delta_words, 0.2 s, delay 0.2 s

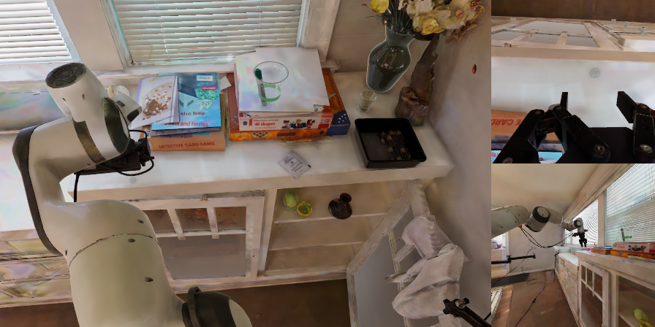R -304 676 507, 0 98 18, -99 3 -13, 68. Camera 1135, 1 80 60, 100 -1 0

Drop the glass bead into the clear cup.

R left 11 near 15 tipnear 3 ccw 1 tipleft 1 open 1
